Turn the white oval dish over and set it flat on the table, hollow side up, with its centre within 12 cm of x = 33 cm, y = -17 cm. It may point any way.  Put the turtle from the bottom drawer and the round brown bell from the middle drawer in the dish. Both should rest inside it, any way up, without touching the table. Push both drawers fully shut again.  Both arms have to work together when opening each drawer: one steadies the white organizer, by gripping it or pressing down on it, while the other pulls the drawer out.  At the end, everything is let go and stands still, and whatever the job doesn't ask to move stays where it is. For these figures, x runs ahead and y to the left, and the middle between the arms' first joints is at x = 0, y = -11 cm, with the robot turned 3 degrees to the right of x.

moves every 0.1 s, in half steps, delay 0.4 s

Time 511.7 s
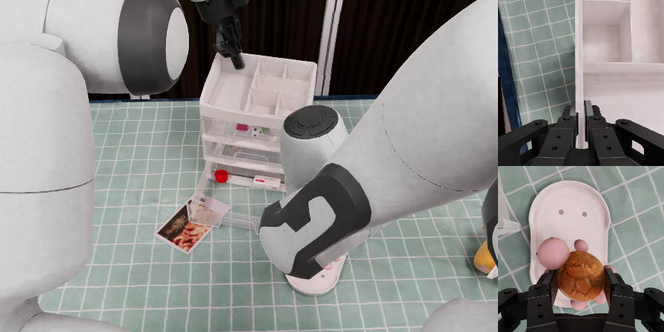C546 R534679371516598509592488462041e553535292 L497643465534594492478500403004e458560353

R495538504e454516526
R496538499e432520511
R497540497e430522512
R497526499499500503514e459514511
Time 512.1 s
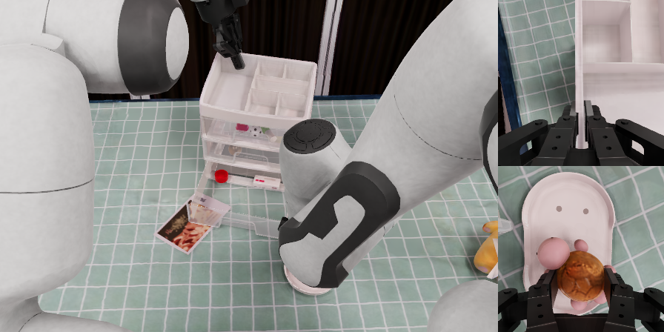C546 R534686371516598508592488462041e554536301 L497643465534594492478500403004e458560353

R497506503499500503514
R496498501501500502514
R497500499502500499508
hold
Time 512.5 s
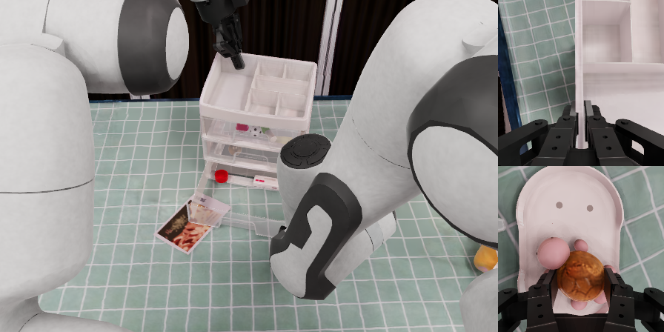C546 R534692371516598509592488462041e547538304 L497643465534594492478500403004e458560353

hold
hold
hold
hold
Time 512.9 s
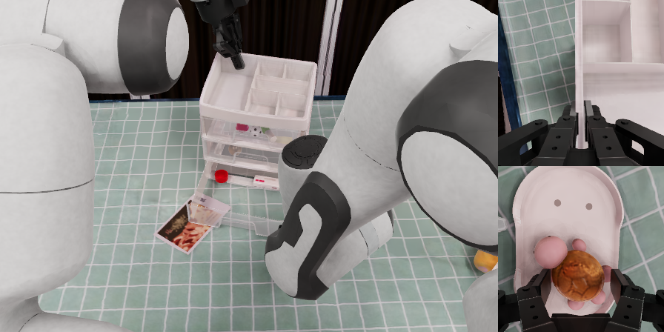C546 R533692371516598508592489462055e546539304 L497643465534594492478500403004e458560353

hold
hold
R500474500
R500448500
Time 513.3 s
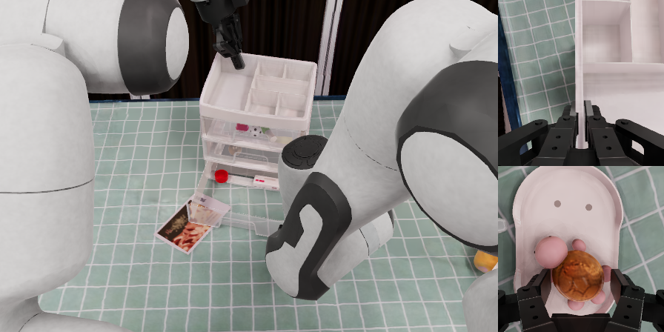C546 R533692371516598509592489462055e548538303 L497643465534594492478500403004e458560353

R487434500497498503500e570474456
R481432506496496506500e530484436
R454444519497490511500e520490464
R426458530498486520500e536494507
R423476533497488522500e553498548
R439504532496490520494
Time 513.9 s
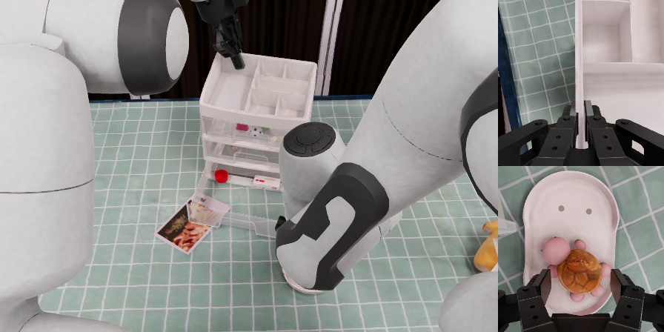C546 R533685372515598509592490463055e555536302 L497643465534594492478500403004e458560353

R450516529499490515494
R445514526499492515500
R470508518498496507500
R476506516501498504500
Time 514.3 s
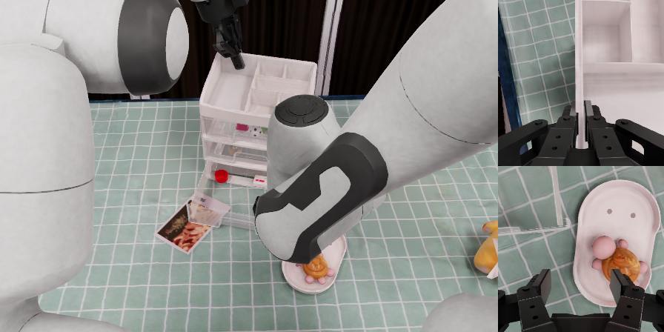C546 R519680378502600509596501471053e562536306 L497643465534594492478500403004e458560353

R474508511501498504500
R471512514500496506500
R482510516
R485508513501498504500
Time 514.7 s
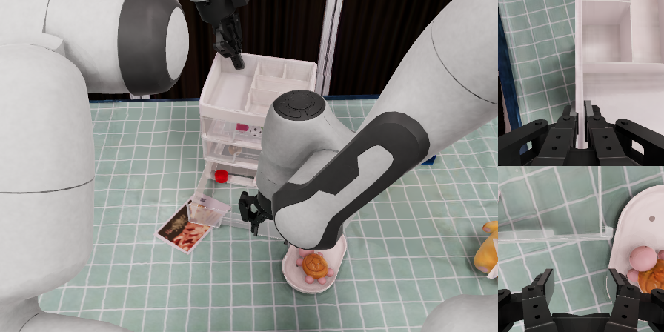C546 R512682381494599508596508475050e572539321 L497643465534594492478500403004e458560353

R483504507
R486504509499498504500
R487506511
R487506511
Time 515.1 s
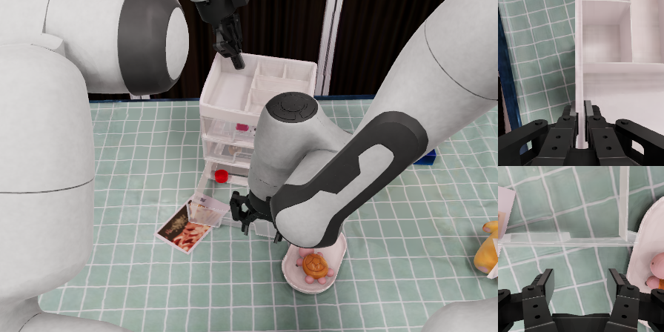C546 R507685384490599508597511477050e573542326 L497643465534594492478500403004e458560353

R490504507501498502500
R495500504
hold
hold
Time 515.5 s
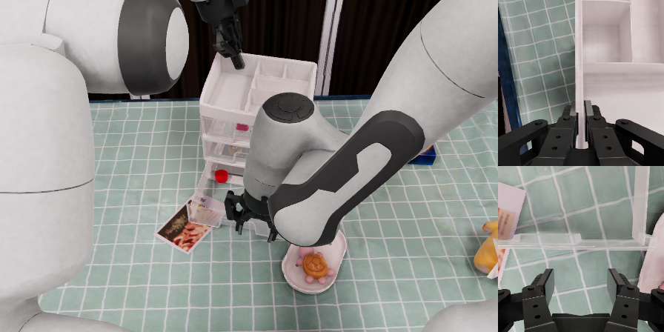C546 R504686385488599507597513478050e573543329 L497643465534594492478500403004e458560353

hold
hold
R500500519504500499500
R500500534505502496500
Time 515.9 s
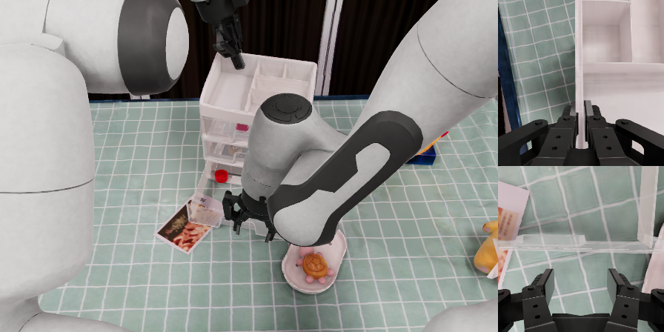C546 R504686385488599508597514479050e573544330 L497643465534594492478500403004e458560353

R498502545511502494500
R498502545512502492500
R496502554518504490500
R495502563522502489500
R494504567525502488500
R493506563527504487500
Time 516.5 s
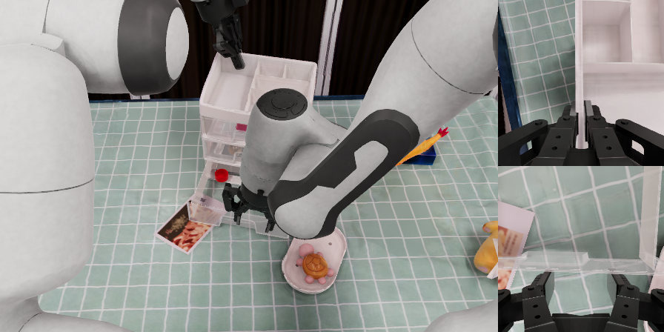C546 R504686393491599514597512479050e570545332 L497643465534594493478500403004e458560353

R491504564531504486500
R488502561533502485500
R487504557531502484500
R489502556531502486500
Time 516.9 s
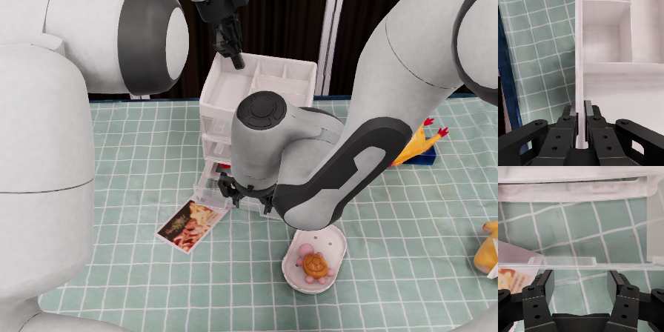C546 R504687406500595531597507479050e564548335 L497643465534594493478500403004e458560353

R493502544520502491500
R499500530511500496500
R505498523
R504496524
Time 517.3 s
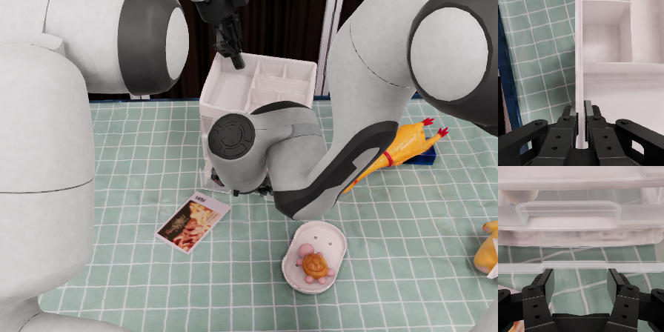C546 R502688417511585551598500478050e557551338 L497643465534594493478500403004e458560353

R500498515
R498498507e491500497
R496486487500500500490e492488482
R491474471498500501490
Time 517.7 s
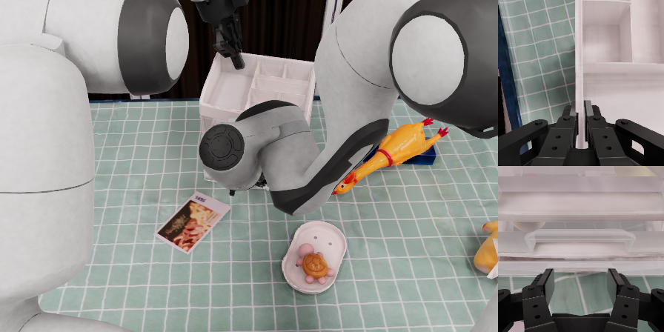C546 R502688422513583555598499478050e555553340 L497643465534594493478500403004e458560353

R492446469500502500494
R497430478502502499500
R501452491
R502486493
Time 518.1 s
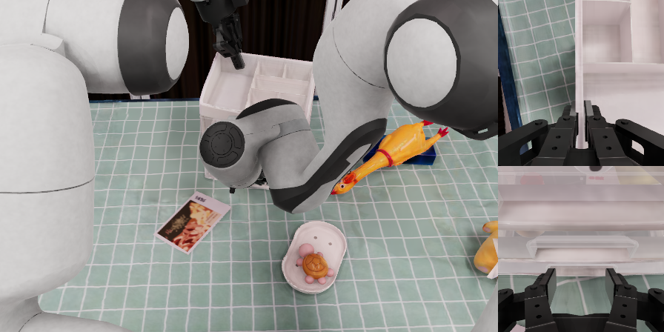C546 R501686421512583555598500479040e555552337 L497643465534594493478500403004e458560353

R501510497
hold
R499494503
R500496500
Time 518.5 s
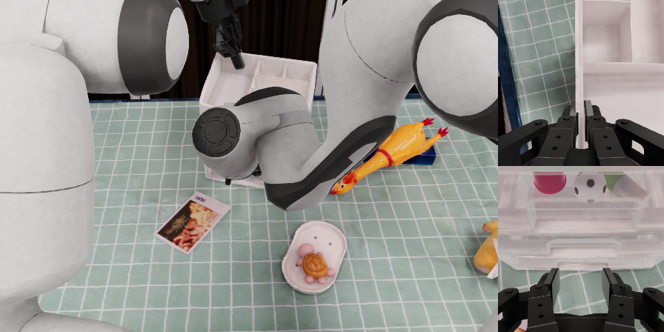C546 R501677417513582555598500478040e556546331 L497643465534594492478500403004e458560353

hold
hold
hold
hold
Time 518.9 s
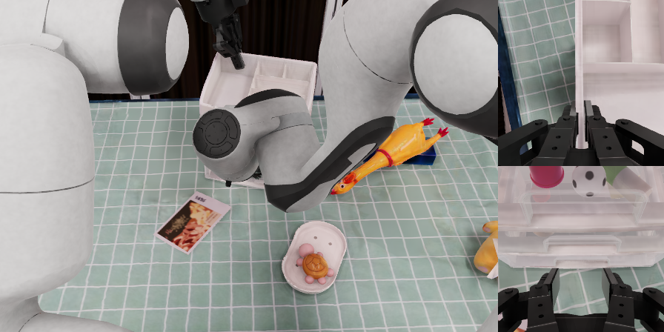C546 R501678418513582555598500478040e556547332 L497643465534594492478500403004e458560353

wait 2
R505506515
R508512531500498500500
R508512537
R504508530
R500500519
R500498513
R500504506
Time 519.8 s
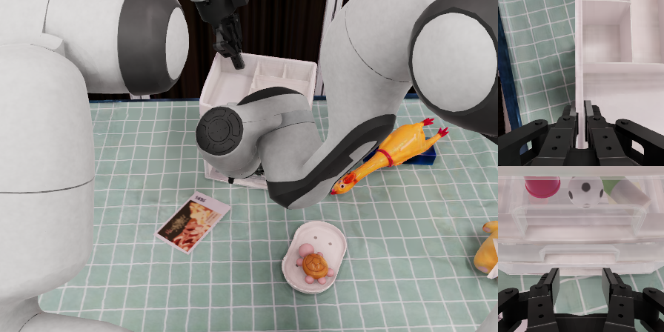C546 R502679422512582555598500478040e556548333 L497643465534594492478500403004e458560353

R501504504
R501504504500500500540
R501504504500500500540
R499502504500500500540
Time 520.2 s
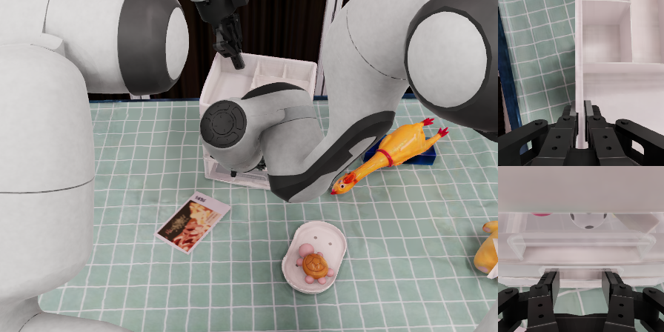C546 R502678424512582556598500479040e557549335 L497643465534594492478500403004e458560353

R499500503500500500533
R499500503500500500529
R499500503500500500529
R499500503500500500529
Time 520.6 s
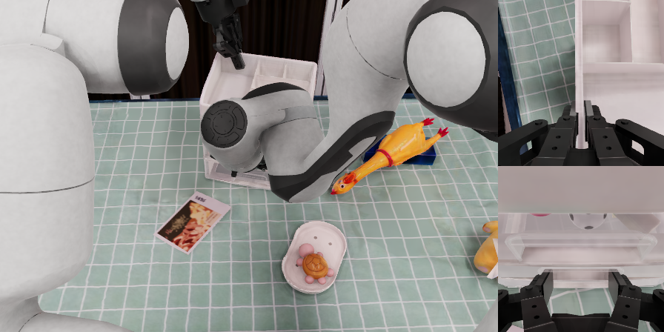C546 R503679425512582555598500479056e557549335 L498643465534594492478500403004e458560353

R499500503500500500529
R499500503500500500529
R498498501500500500529
R498498501500500500529
R497500490498500501529
R493500479496500501529
R490500455494500502529
R485500433492500502529
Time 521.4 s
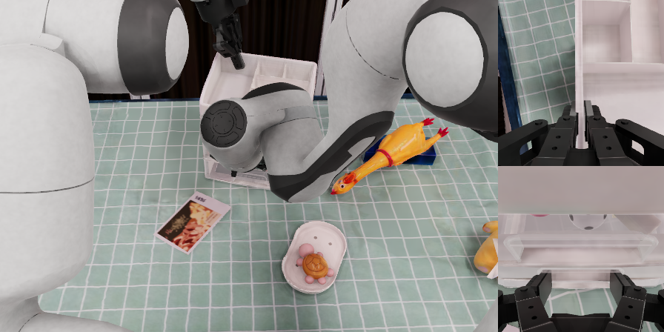C546 R503679425512582555598500479056e556549335 L497643465534594492478500403004e458560353

R485500427492500502529
R486498431492500502529
R487498435492498501529
R489498432492500501529
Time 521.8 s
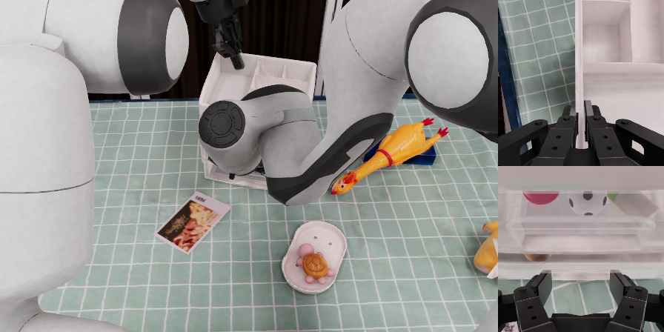C546 R501679418512584553598500478056e556548333 L497643465534594492478500403004e458560353

R489498432492500501529
R489498432494498502529
R492498448492498502495
R494496462490498501495
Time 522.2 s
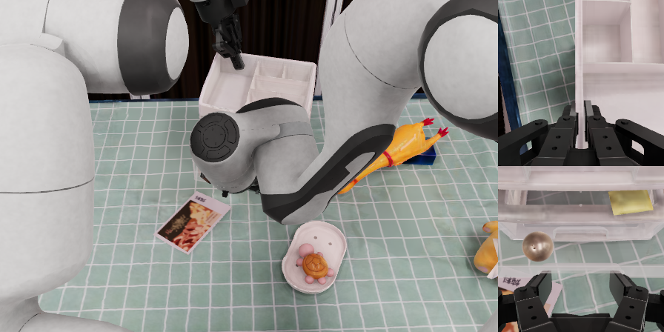C546 R498679406511587548598500478056e556544327 L497643465534594492478500403004e458560353

R495486466490500501495
R493476460490498501490
R497450465494498500514
R500432479497498499507
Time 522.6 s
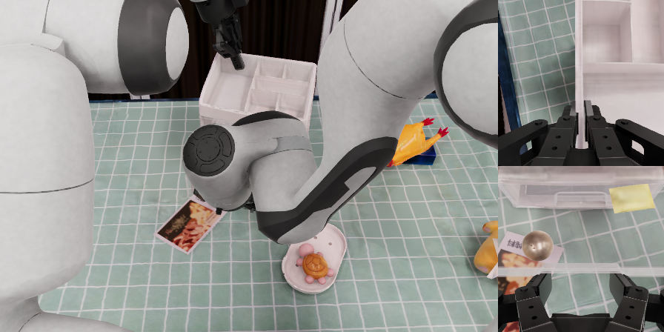C546 R496679396509590543598500478056e556542322 L497643465533594492478500403004e458560353

R510422497501502497510
R513424500503502497500
R511456503
R509492495
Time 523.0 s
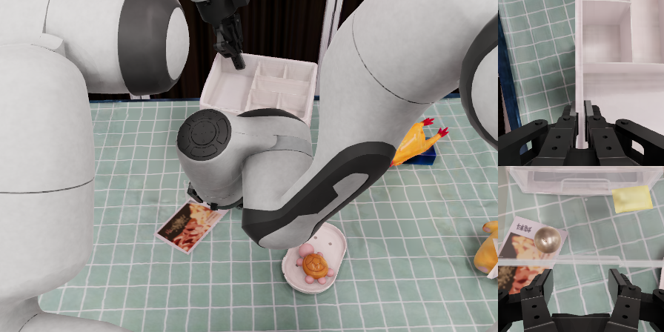C546 R494669392508591540598501479060e558538313 L498643465534594492477500403004e458560353

R507518489
R507510496
R506500498
R506502494
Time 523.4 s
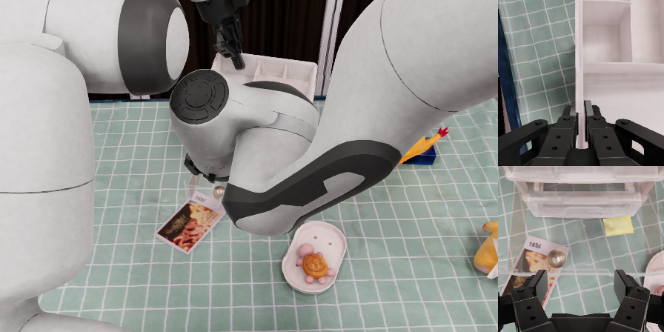C546 R494658392509590542598500479062e559535303 L498643465534594492478500403004e458560353

R504502494
R503502497
hold
hold
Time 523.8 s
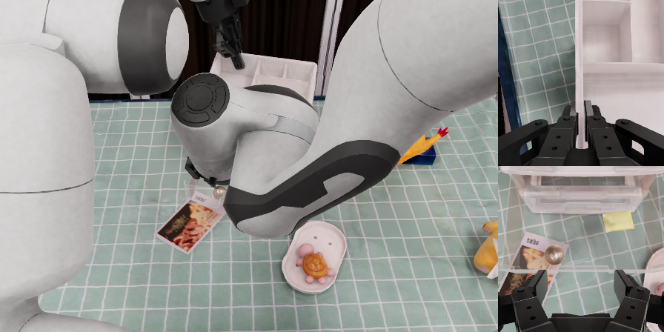C546 R495659392509591541598500479062e559535304 L498643465534594492478500403004e458560353

hold
hold
hold
hold
